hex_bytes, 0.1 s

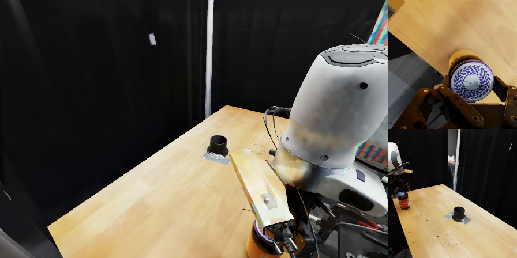R 164 357 183, -4 100 0, -9 0 100, 66. Camera 478, -1 50 87, 100 1 0

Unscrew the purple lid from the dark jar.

8008008008008008009EB
